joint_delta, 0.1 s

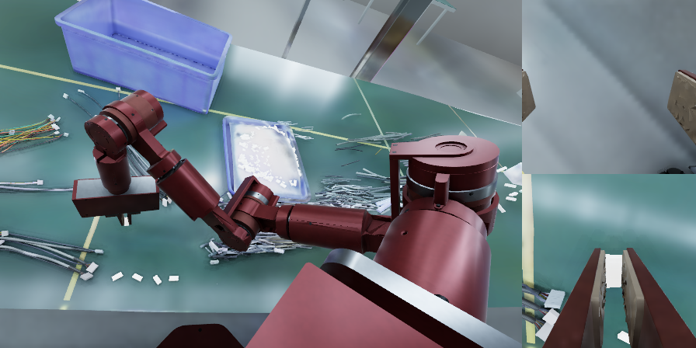R joints 161 -101 -100 -73 0 122 48, 520 -166 55, 0 0 -100, -54 -84 0, 8. L joints 62 88 -74 -78 8 52 -20, 517 407 -151, 52 0 -85, -1 -100 -1, 74. Base. Head -52 62. Camera 249 -56 654, 20 -61 -77, -72 -62 31

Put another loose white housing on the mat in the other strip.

R492501498509500484500492 B500500500
